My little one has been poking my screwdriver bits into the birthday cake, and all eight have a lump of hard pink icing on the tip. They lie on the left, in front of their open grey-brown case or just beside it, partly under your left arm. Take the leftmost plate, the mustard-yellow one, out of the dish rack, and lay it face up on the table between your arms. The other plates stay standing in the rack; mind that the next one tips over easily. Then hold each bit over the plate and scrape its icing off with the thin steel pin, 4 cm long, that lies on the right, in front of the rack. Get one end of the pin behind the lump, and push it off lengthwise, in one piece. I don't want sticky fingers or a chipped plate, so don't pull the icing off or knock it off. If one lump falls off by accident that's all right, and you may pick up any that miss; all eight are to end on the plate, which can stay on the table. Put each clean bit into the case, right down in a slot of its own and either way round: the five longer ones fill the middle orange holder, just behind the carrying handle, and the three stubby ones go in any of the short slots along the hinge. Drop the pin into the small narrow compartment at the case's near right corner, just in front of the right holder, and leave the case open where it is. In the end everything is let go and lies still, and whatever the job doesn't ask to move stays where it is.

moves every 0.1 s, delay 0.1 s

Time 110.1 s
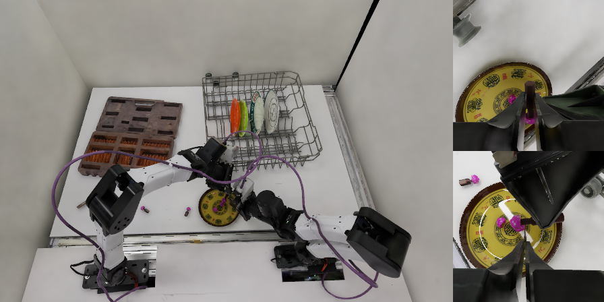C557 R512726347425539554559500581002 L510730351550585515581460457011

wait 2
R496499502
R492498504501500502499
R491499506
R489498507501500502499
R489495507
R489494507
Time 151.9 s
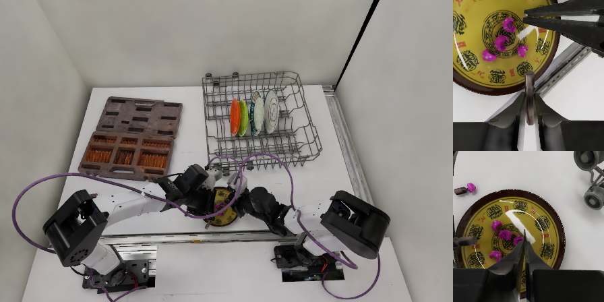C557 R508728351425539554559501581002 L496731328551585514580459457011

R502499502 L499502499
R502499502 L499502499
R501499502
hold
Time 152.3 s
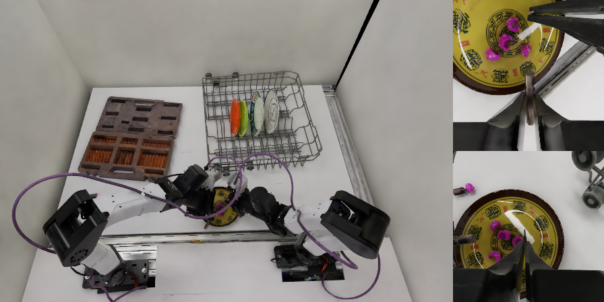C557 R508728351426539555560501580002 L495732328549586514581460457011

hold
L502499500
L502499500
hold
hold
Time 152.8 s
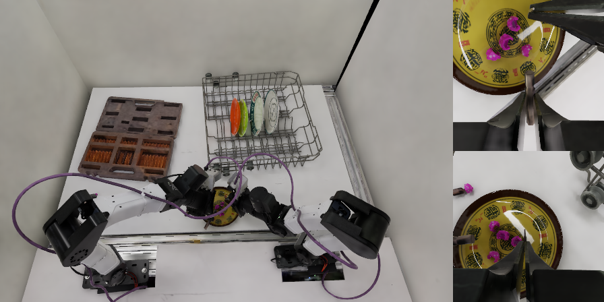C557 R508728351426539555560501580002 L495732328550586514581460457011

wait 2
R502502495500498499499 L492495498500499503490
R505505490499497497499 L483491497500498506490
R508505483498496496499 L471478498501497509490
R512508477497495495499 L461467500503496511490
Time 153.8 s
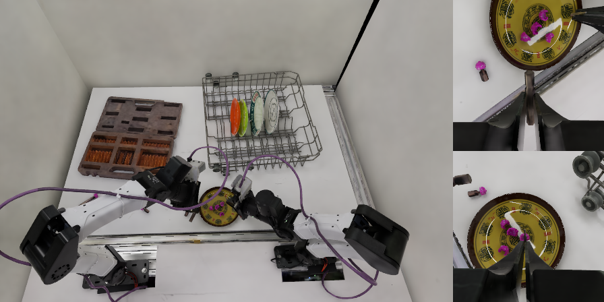C557 R510722346422534553556500583002 L478722336540588525588470464011

R510516482496496494499 L426498553506495516490
R508515486497497494499 L426498555507496516490
R507516489497498494499 L427496559508496515490
R506517490497498494499 L427495561509496515490
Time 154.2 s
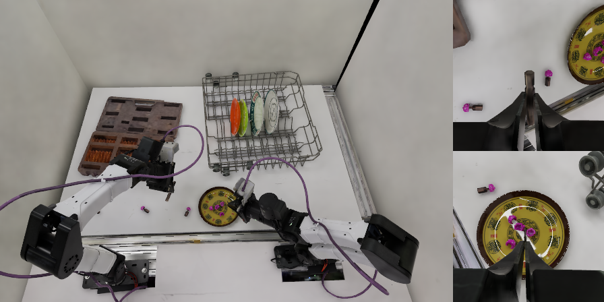C557 R510721344421533551555500584002 L458722351527590534595481473011

R506517492497498494499 L427495561509495515490
R507517493497499494499 L427495561508495515490
R506517492497499494499 L427496561508495514490
R506517493497498495499 L427495562508494514490
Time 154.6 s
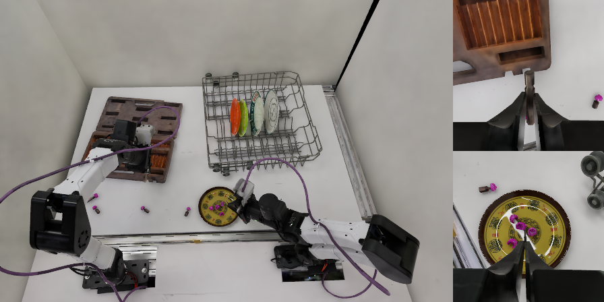C557 R511721343421534551554500584002 L433722372511590542599495485011

R506515493497499495499 L434499559508496511490
R505512495497499496499 L441503555508498508490
R502506497 L453511545506501506490
R500502498 L462516536504502504490
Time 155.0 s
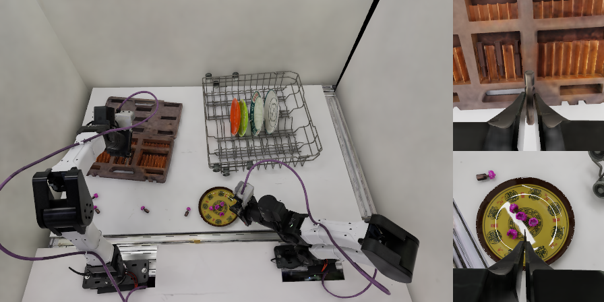C557 R512725342422539550554500584002 L416724386501588547600503492011

L473515528503503502490
L480512524503503501490
L487506517502503501490
L492502512501502501490
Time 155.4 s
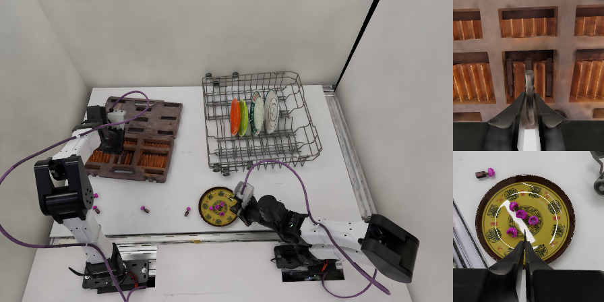C557 R512725342423539550554500584002 L407731391499589547600505493011

L497498509
L498497509
L498496508
L498497508
L498497508
L498497508
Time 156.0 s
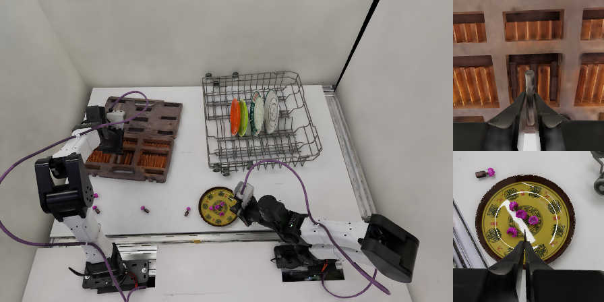C557 R512725342423539550554500584002 L406732392499588547600505493011

L498497507
L499499503
hold
L501501498
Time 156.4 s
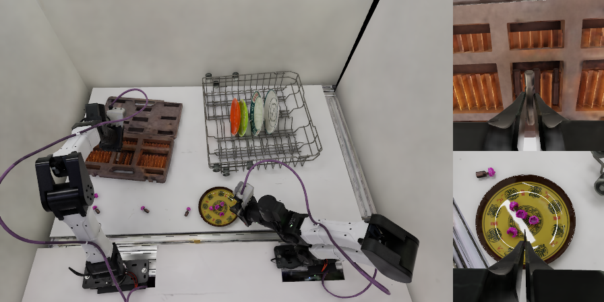C557 R512725341423539549554500584002 L405731395498588548599506492011

L501501498
L501501498
L501501498
hold
hold
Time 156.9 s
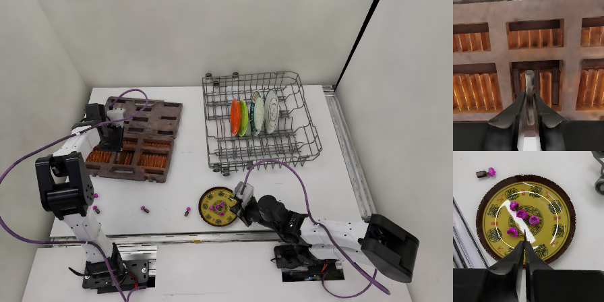C557 R512725341422539549554500584002 L405732394499588548599506491011

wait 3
L497505502
L495510503501500500490
L493512504
L494509505
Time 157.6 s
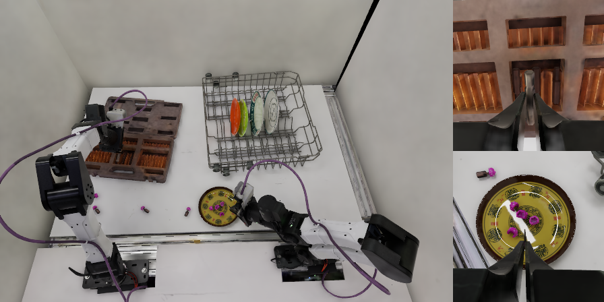C557 R512725341422539549554500584002 L405733394499589546600505492011

L498508504
L500509503
L501509502
L502512500
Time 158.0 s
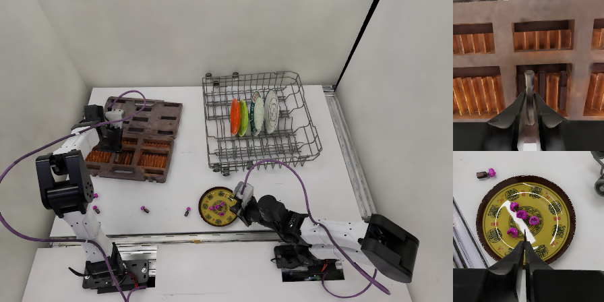C557 R512725341422539549554500584002 L403734395499588548600505492011

L502513497
L502514495
L502513494
L502512494
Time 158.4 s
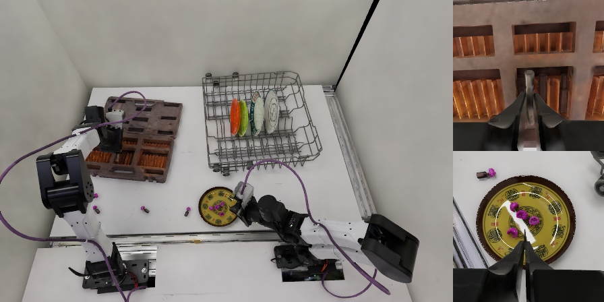C557 R512725341422539549554500584002 L403736395499588548600506492011

L502511494499500500490
L502509495
L502507496
L501507496
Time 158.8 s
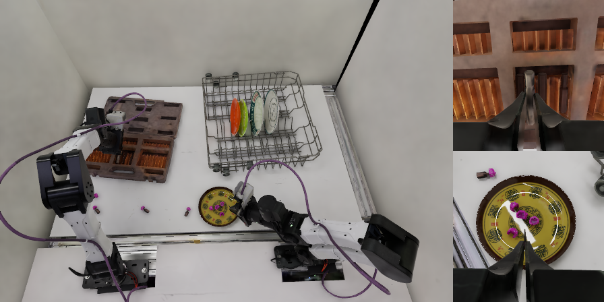C557 R512725341422539549554500584002 L403737395499588548600505492011

L501507496
L502507496
L502506496
L501504498
hold
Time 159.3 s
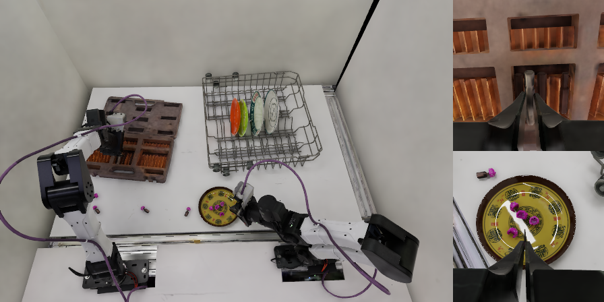C557 R512725341422539549554500584002 L404738394499588548600505492011

hold
hold
hold
L500500499500500500514
hold
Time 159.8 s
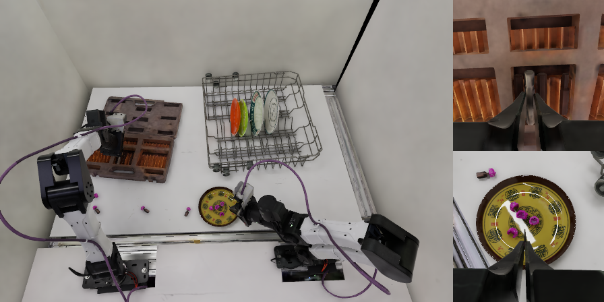C557 R512725341422539549554500584002 L404739394499588548600505492011

hold
L500498500500500500492
L500498500500500500491
L500498500500500500493
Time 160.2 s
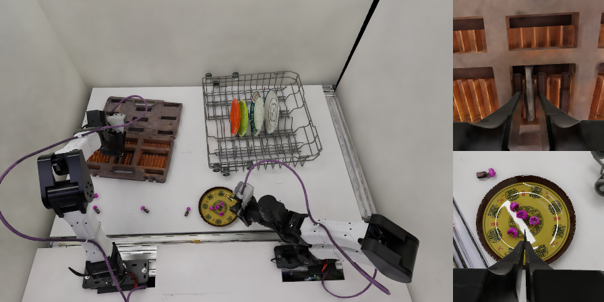C557 R512725341422539549554500584002 L404739394499588548600505492018

hold
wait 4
L501490497499501500500
L502482495497503499500
L500468489496510500500
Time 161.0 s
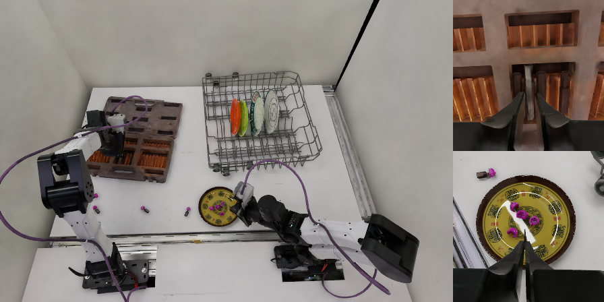C557 R512725341422539549554500584002 L404739392500589546600505492015

L499455485497517500500
L488456464498533501500
L478463442498546502500
L468476422497553503500
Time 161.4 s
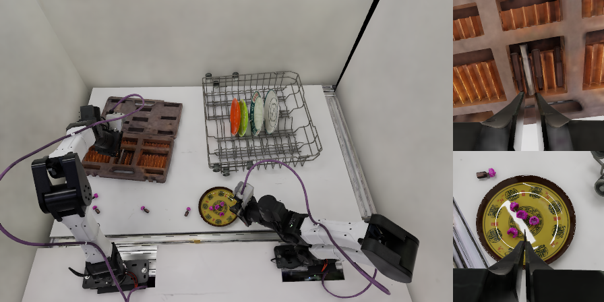C557 R512725341422539549554500584002 L399728385507591542595506470015

L468489411494557503500
L472505416493551503500
L475513426495544502500
L481524446498530501513
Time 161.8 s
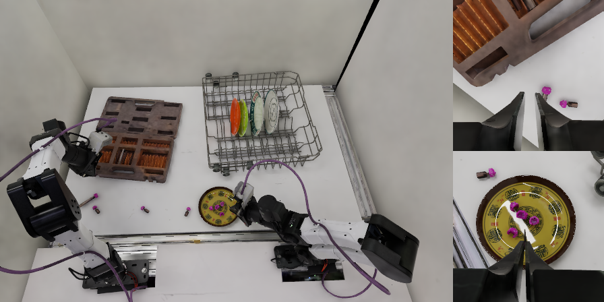C557 R512725341422539549554500584002 L384725365517593532577508437015

L484530462501519501513
L492530476502511500516
L495528484503506499507
L498518490502503499507
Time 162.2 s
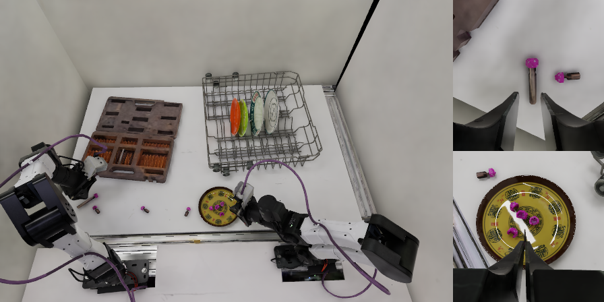C557 R512725341422539549554500584002 L378735350522594524565504424033

L500510493502501498500
L502505497
L503503499
L503501499
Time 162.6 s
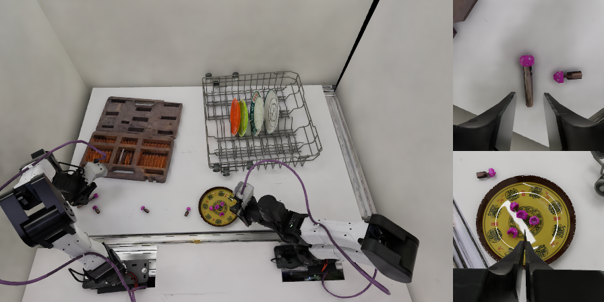C557 R512725341422539549554500584002 L377737348522594525565505424035

L503501499
L504501499
L504501499
L504501499
